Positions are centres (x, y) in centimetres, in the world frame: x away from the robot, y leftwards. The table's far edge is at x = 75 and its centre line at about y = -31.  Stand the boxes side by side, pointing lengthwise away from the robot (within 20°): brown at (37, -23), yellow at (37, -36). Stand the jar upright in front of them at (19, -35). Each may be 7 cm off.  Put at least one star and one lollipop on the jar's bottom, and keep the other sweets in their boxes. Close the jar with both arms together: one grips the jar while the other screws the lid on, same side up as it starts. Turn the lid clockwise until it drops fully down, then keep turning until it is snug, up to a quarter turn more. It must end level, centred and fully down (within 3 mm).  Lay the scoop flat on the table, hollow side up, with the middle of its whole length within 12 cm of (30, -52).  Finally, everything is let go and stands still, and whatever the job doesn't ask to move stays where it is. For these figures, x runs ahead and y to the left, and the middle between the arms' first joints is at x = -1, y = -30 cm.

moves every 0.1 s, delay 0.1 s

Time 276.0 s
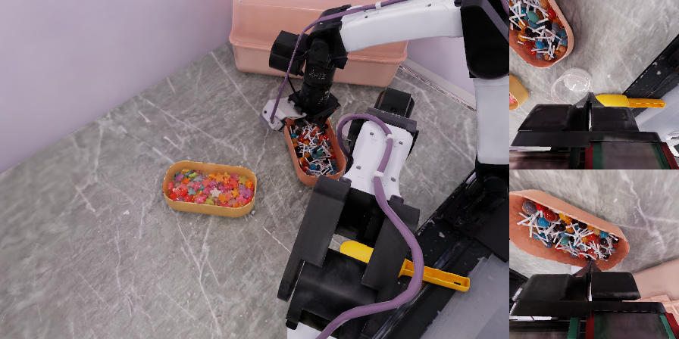C555 R535674408493600496441499581002 L548669357510595531595499469004

L497513496497500501521
L497513495497500501500
L497512494497500501500
L499508495
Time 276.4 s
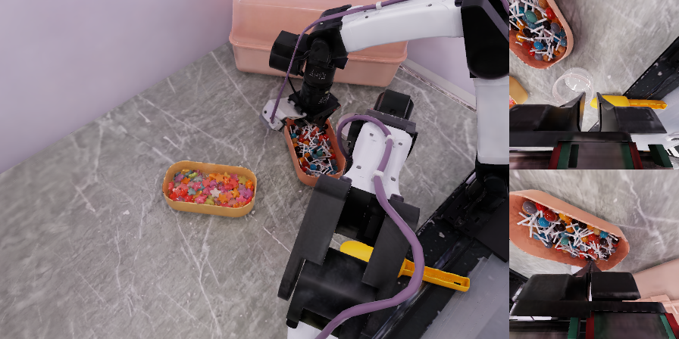C555 R535674408493600496441499581002 L548670356510595530595500469026

L500503498
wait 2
L500489501
L500479500
L500464500
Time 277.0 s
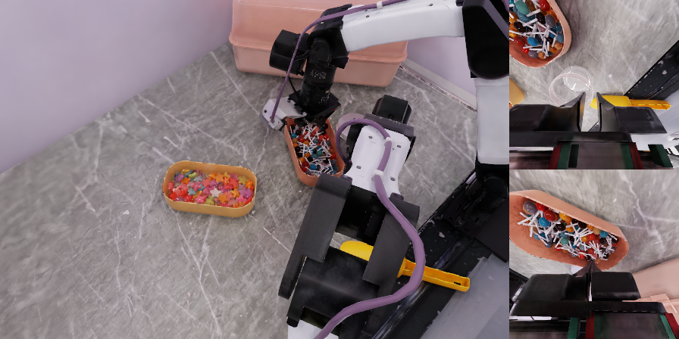C555 R535673408493600496441499581002 L547672355510595528595499469026

L501449501
L485451503500488499500
L469459503498476498500
L447474502495461497500
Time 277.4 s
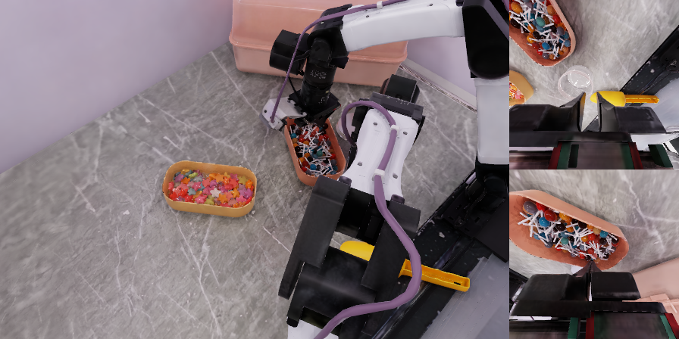C555 R535673408493600496441499581002 L548663357510595529596499471026

L432480505495449495500
L427481509497443495500
L428481511498440496500
L432480511498440496500
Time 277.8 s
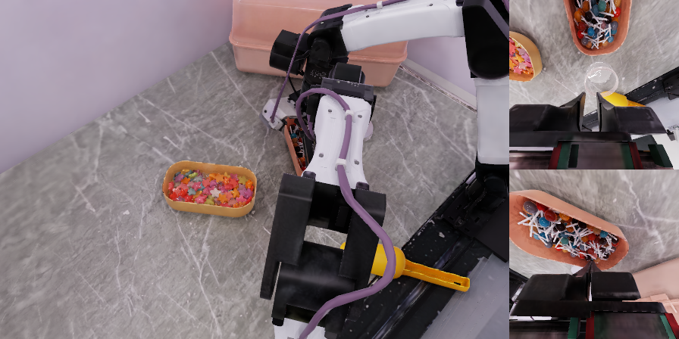C555 R535673408493600496441499581002 L530662359502597524599494515026

L433481512498440496500
L431488511496439496500
L430495508494439496500
L430498506493439496500
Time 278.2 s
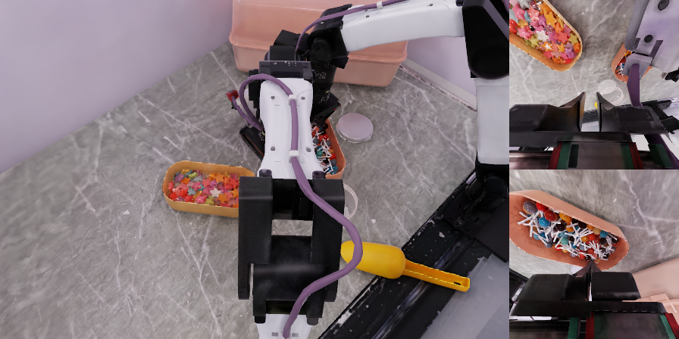C555 R535673408492600496441499581002 L510657364495597522575490565026

L431496505493439497500
L432493505493439497500
L432493503492439497500
L433499500492439496500
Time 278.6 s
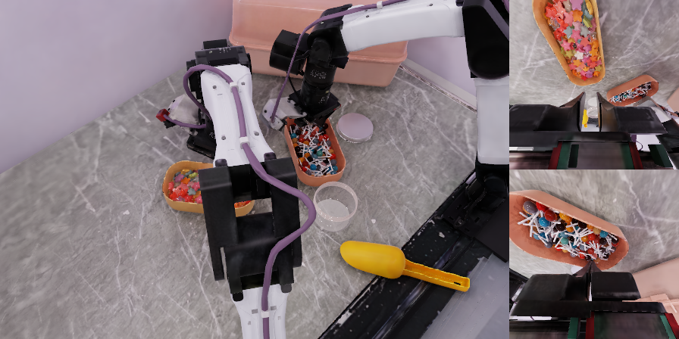C555 R535673408492600496441499581002 L490658370491599513527490596026

L433505497491440495500
L453521491491454497500
L472534489492469498500
L491536487493483499500
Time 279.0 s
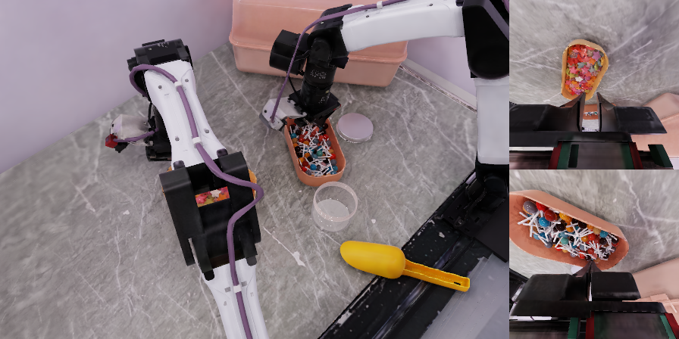C555 R535673408492600496441499581002 L471662373491600504476494597026

L496530493496491501500
L495513500500494503500
L495503501501496503500
L496498499500497503500
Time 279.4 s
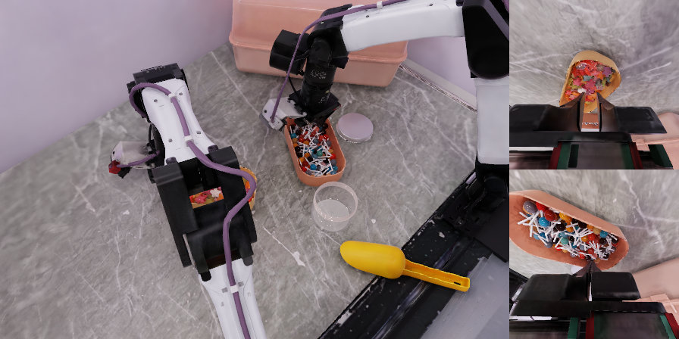C555 R535673408492600496441499581002 L470672371493600499468499595026

L497496496499497502500
L498496494498497502500
L498496493498497502500
L499496493498498502500
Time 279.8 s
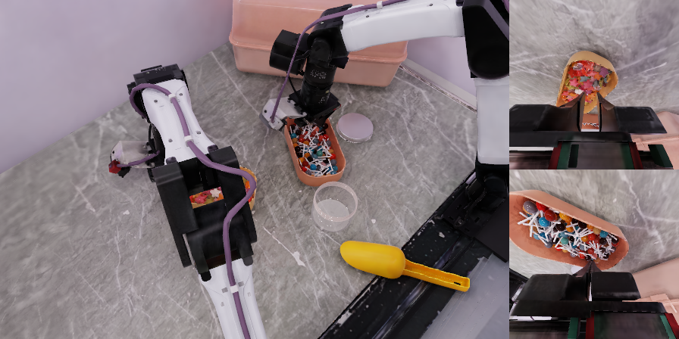C555 R535673408492600496441499581002 L470672372493600500467497594026

L499496494
L499494496
L499492497
L499493498
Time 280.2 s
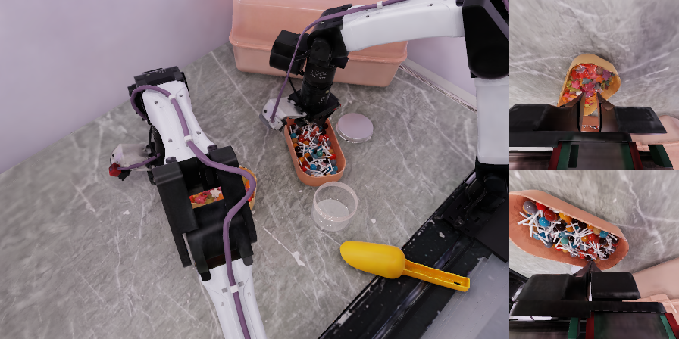C555 R535673408492600496441499581002 L469673371492600498465499594026

L500493499
L500493500
L501494501
L500497501
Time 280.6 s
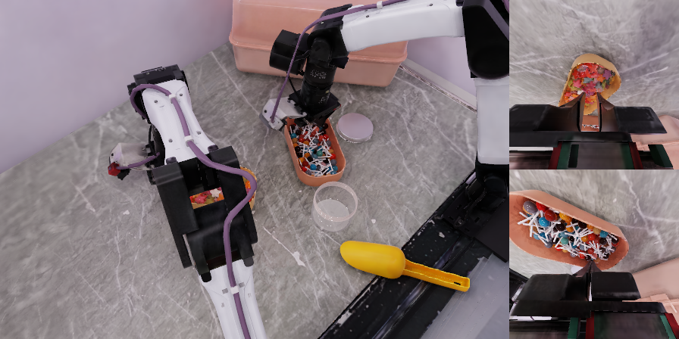C555 R535673408492600496441499581002 L469672371491600498465499594026

hold
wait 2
R498494499 L500507500
R497488499 L500512500
R496476498 L500516500
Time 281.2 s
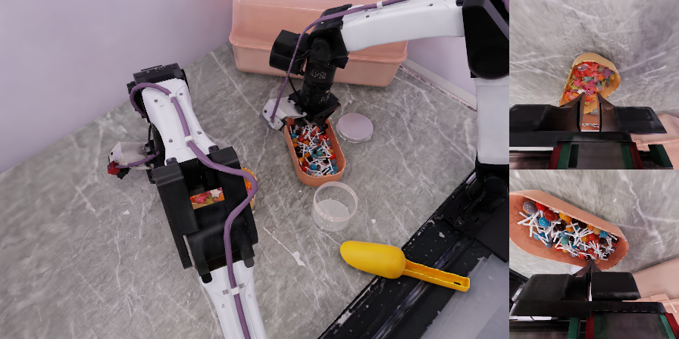C555 R535673408492600496441499581002 L470672370491600498465499594026

R495465497 L500516502
R497457494 L498513505
R499452492 L498511505
R503458475497507500500 L497509506
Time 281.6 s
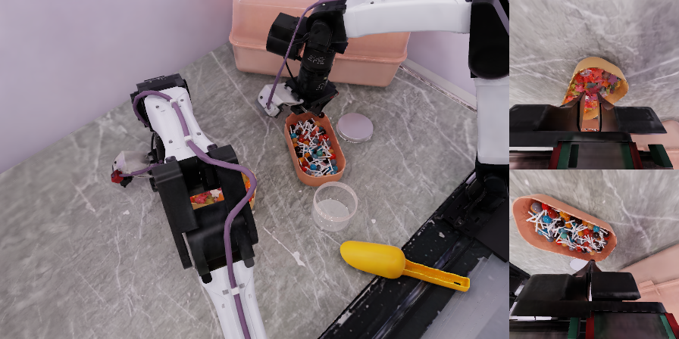C555 R532664410490599498441496581002 L470676369492600496465501594026

R506466459496513502500 L497509505
R509480435494523505500 L497506505
R508488420493531510500 L498504505
R507496411491537513500 L499502505
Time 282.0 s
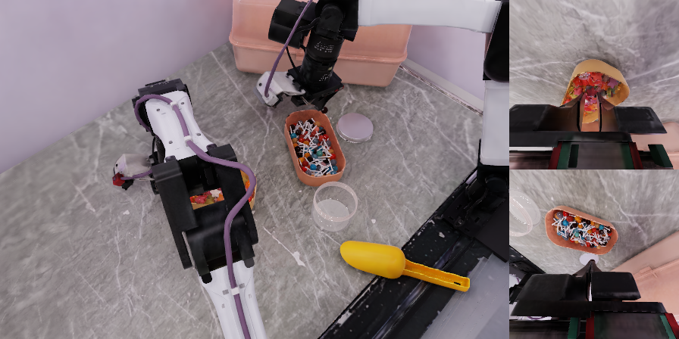C555 R532653399486599498449495586002 L470678369492600496465501594026

R500499411491541517500 L499502505
R493500420492542518500 L499502505
R491501427492542518500 L498502505
R489502444494537515500 L499502504
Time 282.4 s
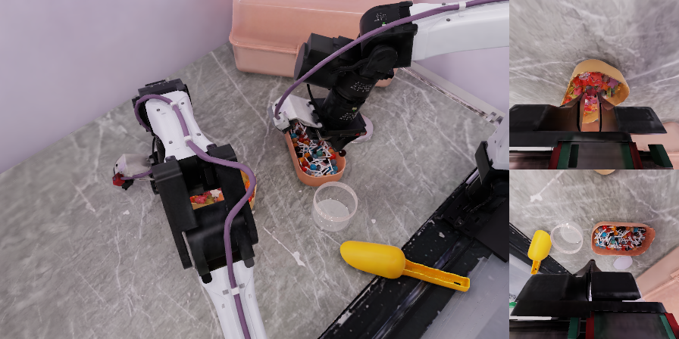C555 R536652372474596498477496597002 L470678369492600496465501594026

R489502457495532513500 L499502503
R489502477497524509500 L499502503
R491503490498517506500 L499502503
R493503498499511504500 L499502503
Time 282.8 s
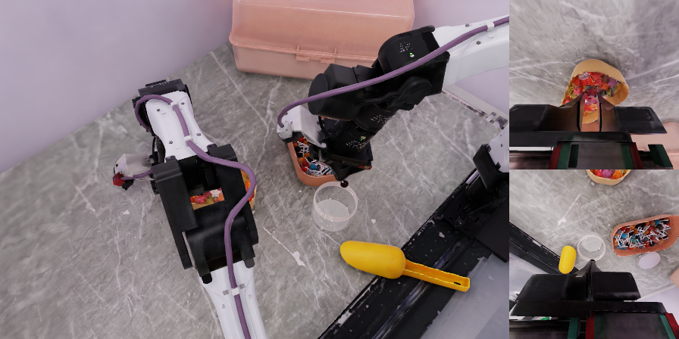C555 R535652359465594501502499600002 L470678369491600497465500594026

R494503499500507503500 L499502503
R496503499500504503500 L499502502
R496503499500503503500 L500502502
R497503499 L500502502
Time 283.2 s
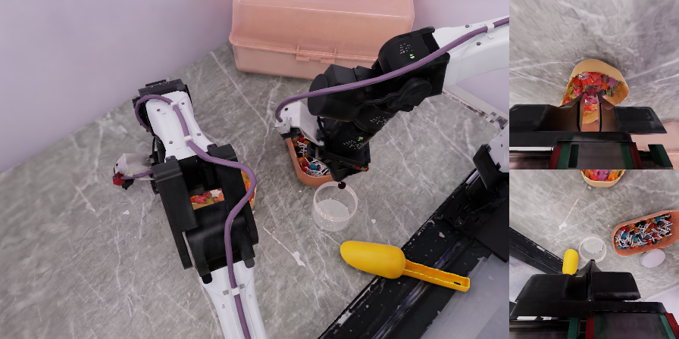C555 R535652359463593503508500600002 L470678369491600497466500594026

R497500499 L499502502
R497499499 L499502502
R499499499 L500502502
L500502502
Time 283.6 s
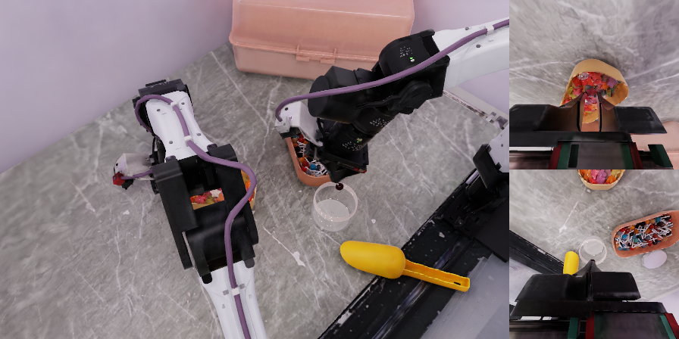C555 R534652359461592504510500600002 L470678370491600497466500594026

L500502502
L500502501
L500502501
L500502501
hold
R503510500
R504519500
R504528500
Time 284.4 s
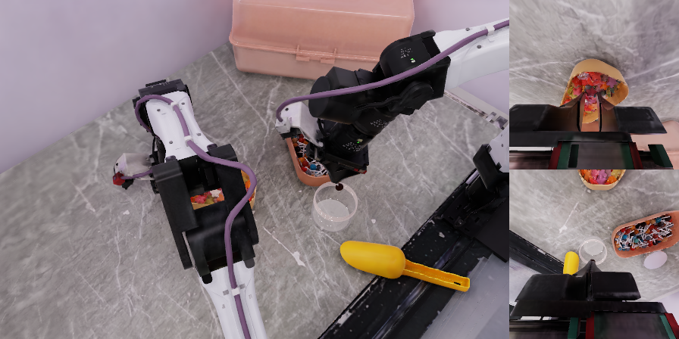C555 R534654359462592504510500600002 L470678370491600497466499594026

R501530500
R496527499
R493524499
R490522499500500503500
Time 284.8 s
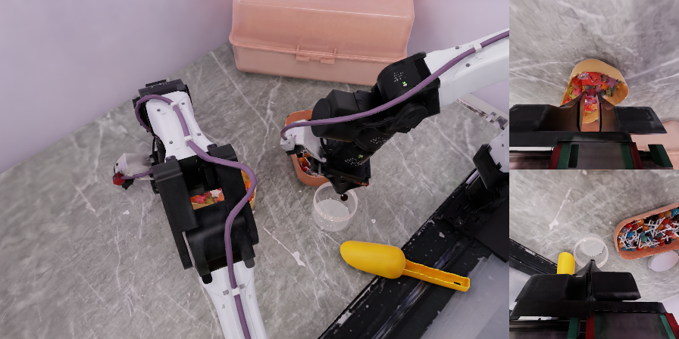C555 R538663359464593504510499600002 L470678370491600497466499594026

R490523498
R491525499
R494528499
R495523500 L499501501500499500483
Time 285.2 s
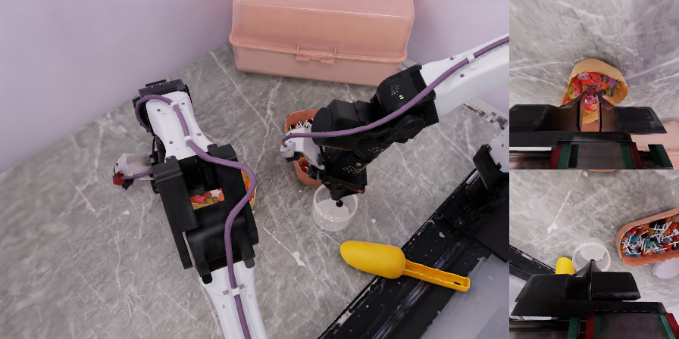C555 R536668359461592504509500600002 L470678370491600497466499594026

R495516500 L499501501500499500483
R494509500 L500501499499499499488
R496508500 L502501494497499499493
R498509500 L503501491495499498493
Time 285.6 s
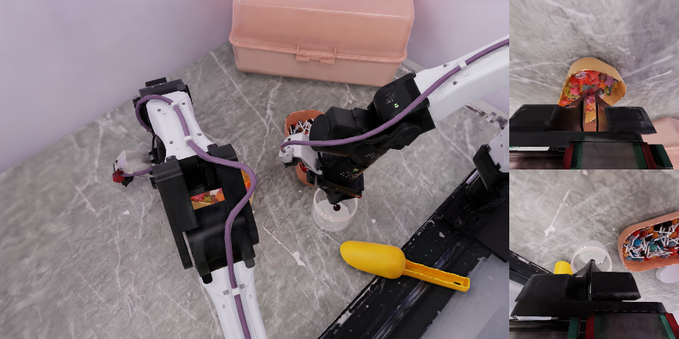C555 R536671359460592504509500600002 L469678372490599501466495594017

R499508500 L503501491495499498493
R499505500500500499514 L502501492496499498490
R499501500500500500509 L502501493497499499490
R499499500500500500507 L502501494497500499490
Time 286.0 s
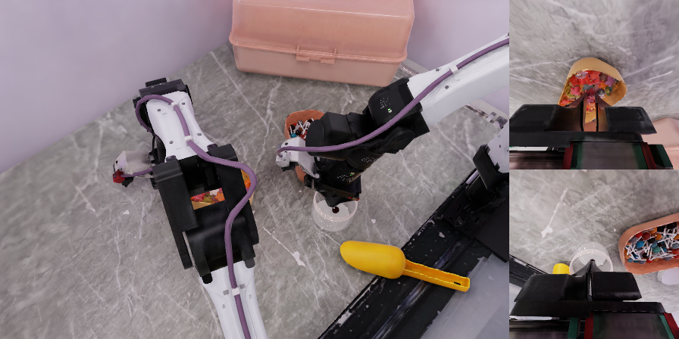C555 R535674359462592504509500600007 L469678372490600501465496594017

L502501494497500499490
L502501494497500499490
L501501496
L500501497
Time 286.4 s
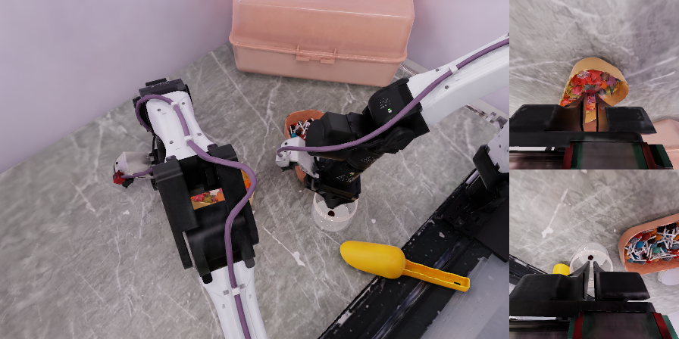C555 R535674359462592504509500600010 L470678371491600499465497594017

L500501498
L500501498
R500489500 L500495498
R500480500 L500488498
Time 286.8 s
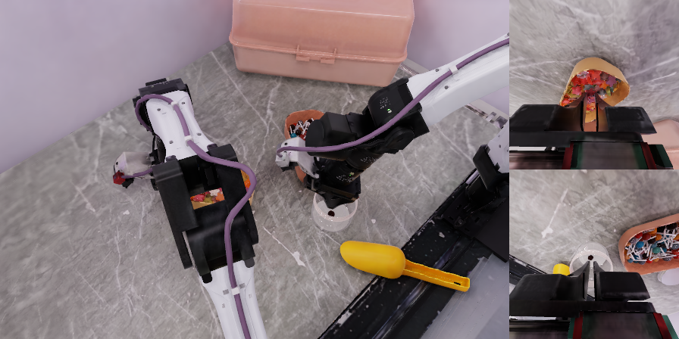C555 R535674359462592504509500600010 L470678371491600499465498594017

R500465500 L500475499
R500453500 L499462500
R502446501 L499451502
R506442501 L499446502
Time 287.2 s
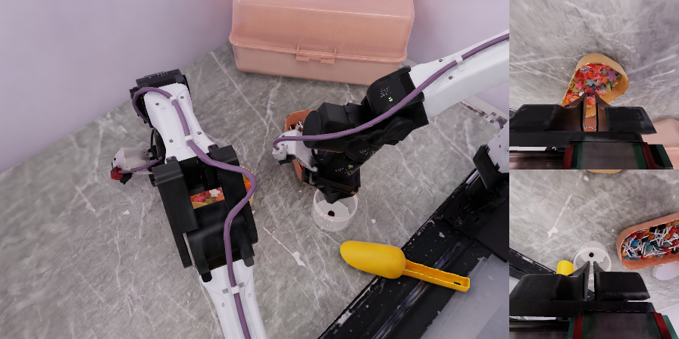C555 R534667359463593504509499600010 L470672370492600496465501594017

R511452519500512501500 L514457498503513502490
R516463538500524500500 L530470494503525503490
R521480560500539499500 L549485490503540505490
R521488576501549499500 L560480494508551508490
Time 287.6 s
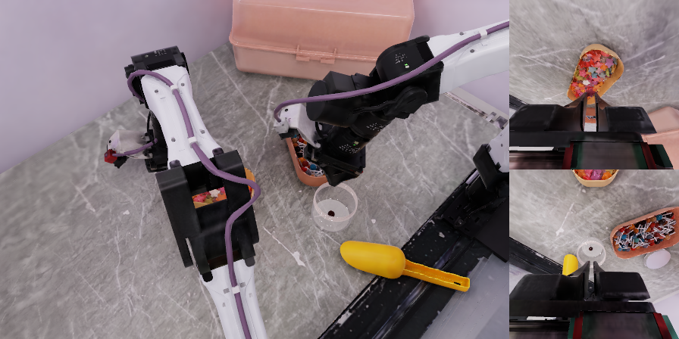C555 R534655363463592507519500598010 L473664368492600495474503596017

R523492579502554501500 L562472504516557510490
R525493577502555502500 L557470510520559510490
R531494574503555504500 L553474511520559510490
R536496572504556504500 L552479511519558509490
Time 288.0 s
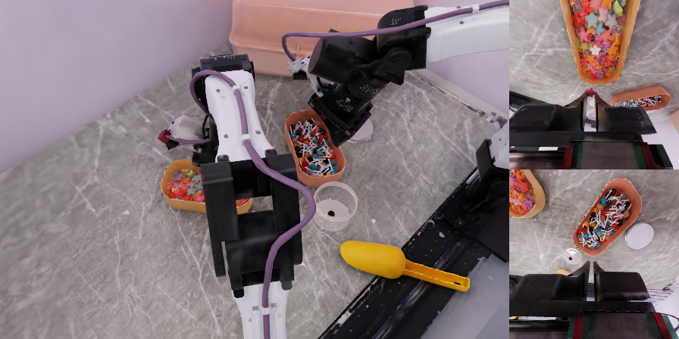C555 R540655387473593526565498576010 L496662362489599502527501596017

R543497569505556504500 L553482510518558509490
R550499566505556503500 L555482510518559508490
R555500561506554502500 L556480511519559508490
R556500557506553502500 L559478510519559507490
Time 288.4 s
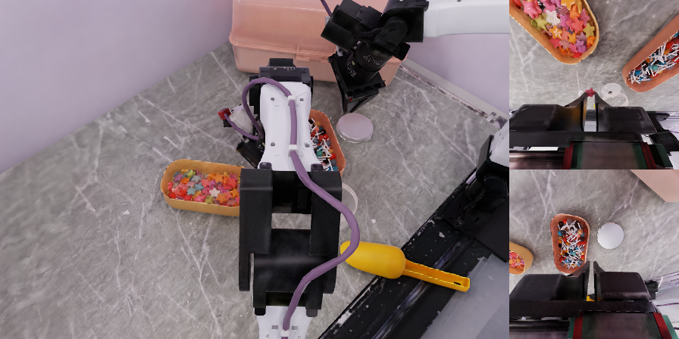C555 R550655409488591540595499530010 L513662359490599513574499567017

R548499543506543502500 L559478510519559505490
R540499531505534501500 L560478510519558504490
R527500516503520500500 L550479511517549502490
R518500505502511499500 L542479511516540501490
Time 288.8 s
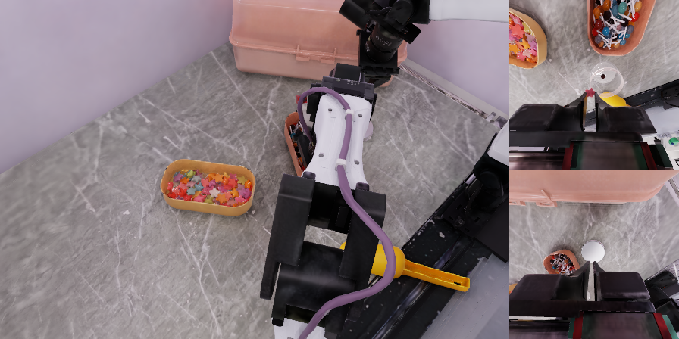C555 R561655423504589546599502488010 L532661357496597523599500517017

R514500500501506498500 L525480513514526499490
R513500499501504498500 L514480514513515497490
R513500499501503497500 L509480514512508496490
R513500498500503497500 L507480514512505495490
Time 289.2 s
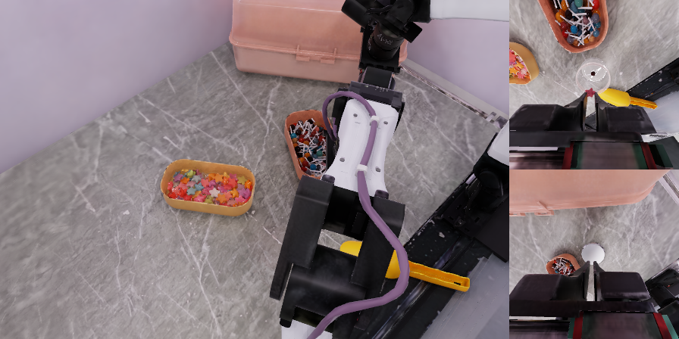C555 R562656424506588546599503483010 L538661357500597526600502492017

R512499499500502498500 L507480514512504495490
R508497499 L508481514512504495490
R505497499 L507482513511503495490
R502498500 L506486511509502496490
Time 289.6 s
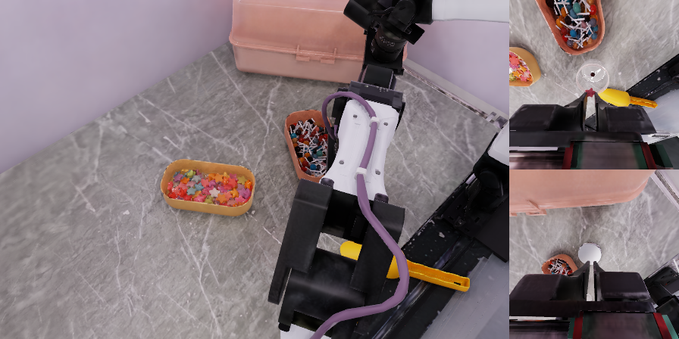C555 R565656424508588546598501482010 L538659358502595530599501489017

L504494508505501497490
L502501505
L501504502
L500505500
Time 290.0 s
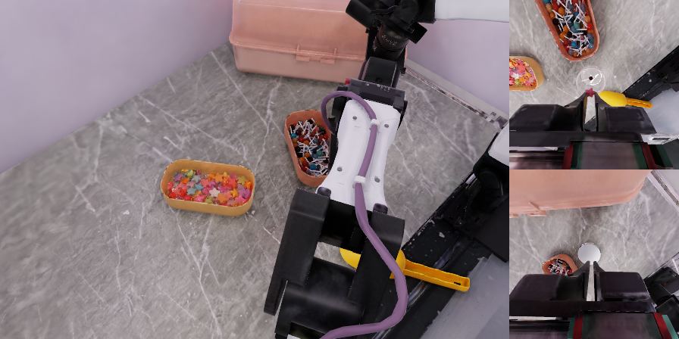C555 R565655424508588547598501482010 L540655360506593537599499487017

L499505499
L499505499
L499504499
L499504499
L499504499
L499504499
L499504499
L499504499
L499503499
L499502499
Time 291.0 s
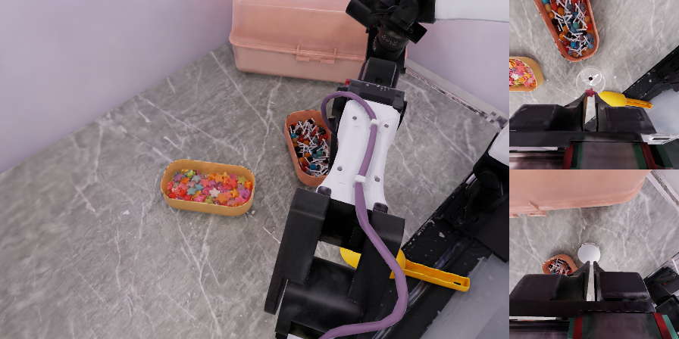C555 R565655424508588547598501482010 L540656360506593537599499487017

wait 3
L499509501
L499518502
L499528504
L500532507501499500490
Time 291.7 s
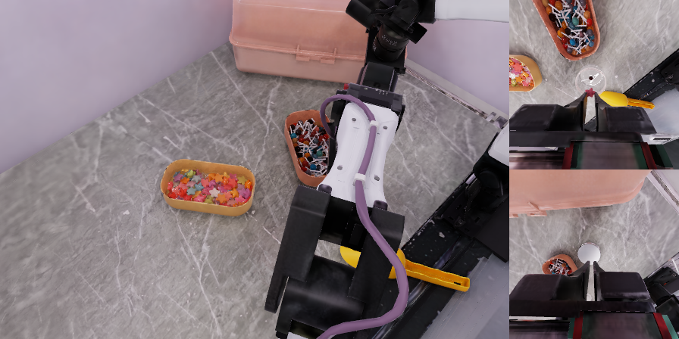C555 R565655424508588547598501482010 L539659359505594534599499488017

L501529510503499499490
L503524512505499499490
L503521512506499499490
L503520512506499498490
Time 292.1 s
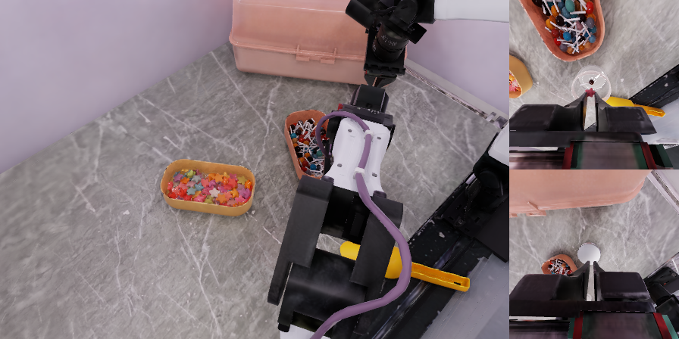C555 R565655424508588547598500482010 L539669358504595532599500488017

L504519512505499498490
L503519511504499499490
L504511511504500499490
L503505509504500499490
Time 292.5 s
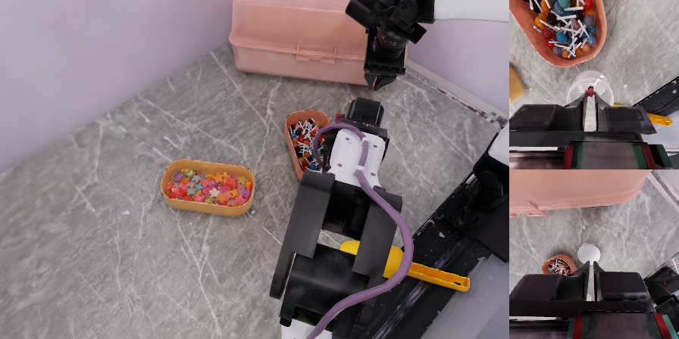C555 R565655424508588546598500482010 L539676359504594533599500488017

L503499508504500499514
L502497507504500499509
L502498506503499499507
L501498505503499499500
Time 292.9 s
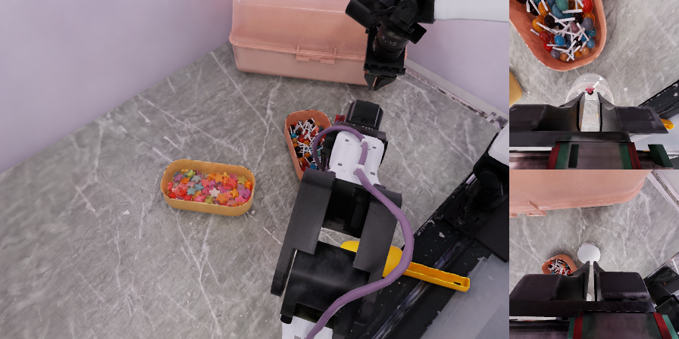C555 R565655424508588546598500482010 L539678360505594534599499488026

L501497505
L501498503
L500498502
L500498501
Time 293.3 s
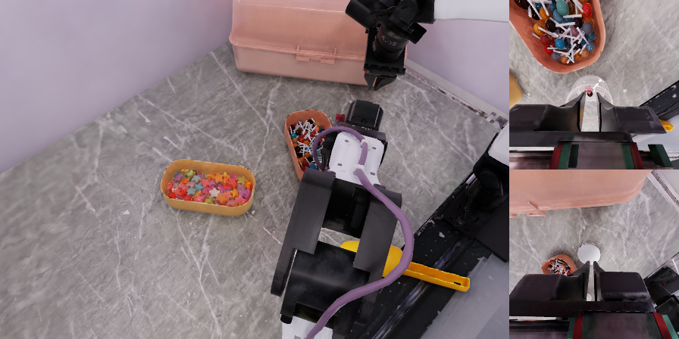C555 R565655424508588547598500482010 L540678361505593535599499488025

L500498500
L500488500
L500477500
L499462500
